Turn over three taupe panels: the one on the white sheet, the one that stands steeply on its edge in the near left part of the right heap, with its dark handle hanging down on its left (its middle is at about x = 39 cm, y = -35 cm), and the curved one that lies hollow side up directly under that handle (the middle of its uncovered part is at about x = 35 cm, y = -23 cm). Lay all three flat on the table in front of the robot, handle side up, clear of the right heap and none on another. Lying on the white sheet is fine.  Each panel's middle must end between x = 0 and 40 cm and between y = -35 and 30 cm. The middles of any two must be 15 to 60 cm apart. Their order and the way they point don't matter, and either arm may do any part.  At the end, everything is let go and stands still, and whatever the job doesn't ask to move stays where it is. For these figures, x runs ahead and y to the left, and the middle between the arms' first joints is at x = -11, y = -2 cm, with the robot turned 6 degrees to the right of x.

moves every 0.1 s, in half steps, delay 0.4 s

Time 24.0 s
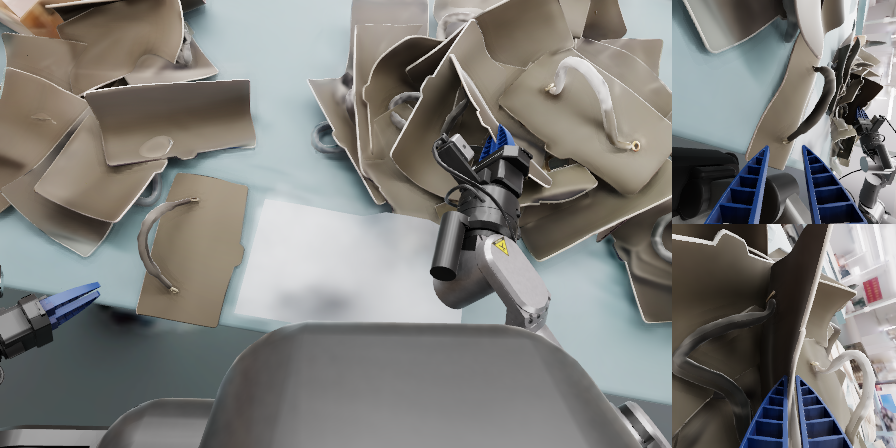C576 R570689342527536589553417518008e580655221 L401704275570548553538412529032e386627204

R482398495
R484398495
R490434499
R498472502
R504494500
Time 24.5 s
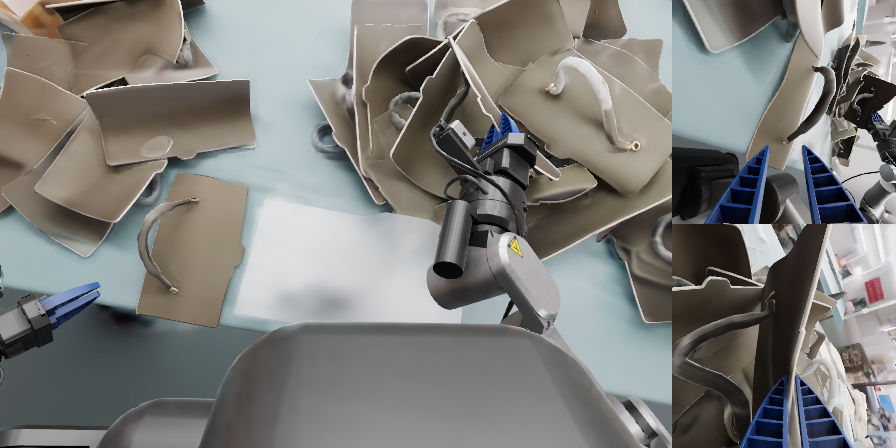C576 R565673339527538589553417519008e581654223 L401704275570548553538412529032e386627204

R504494500
R504494500
R504494500
R504496502
R504498500
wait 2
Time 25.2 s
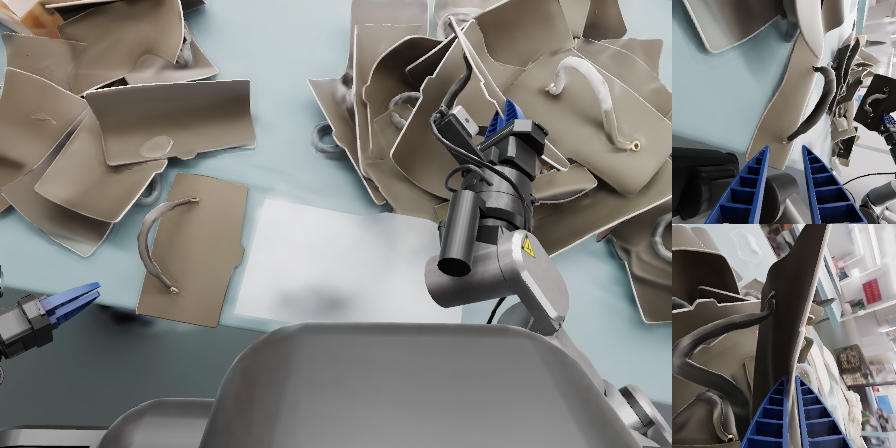C576 R563660338526536589553417518008e580654226 L401704275570548553538412529032e386627204

hold
R456478497500496528493
R411458491501494556493
R389450486502494570493
R391470478496494572493
R396498472492496571493e476506499
R402522466488498569493e493504482
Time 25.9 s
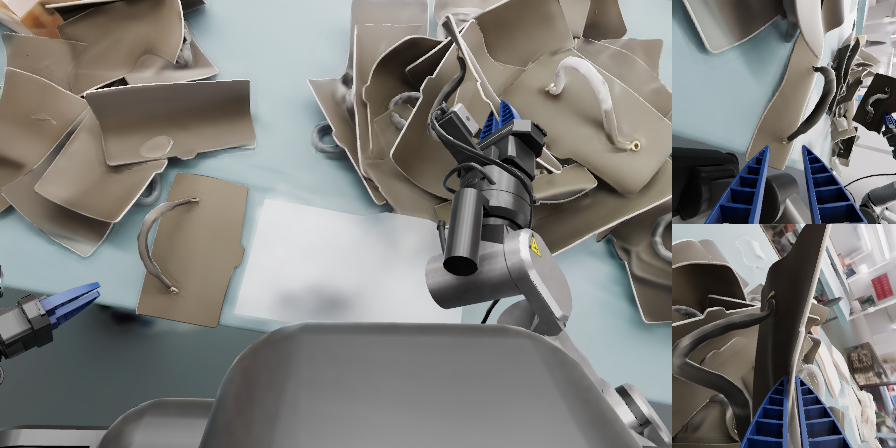C576 R558658337520540589563425519008e578655227 L401704275570548553538412529032e386627204

R409550457484496563493
R415566451481496561493
R427580446475500558493e512498435
R435584444473500554493e527492444
R436584438473498550493
